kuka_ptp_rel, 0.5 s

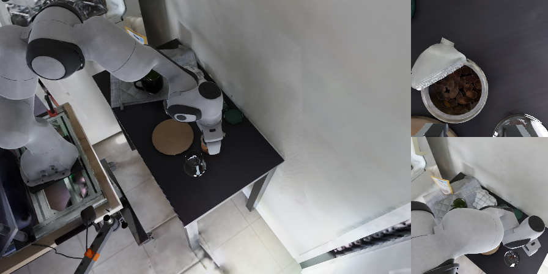R joints -17 31 -10 -115 9 145 32, 537 -273 133, -1 0 -100, -34 -94 0, 39. Camera 236 -742 1097, 26 43 -87, 85 -53 0

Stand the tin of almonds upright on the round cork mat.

PTP_REL {A1 -0.75, A2 1.69, A3 0.23, A4 1.17, A5 0.31, A6 0.50, A7 -0.71}
GRIP(40.1)
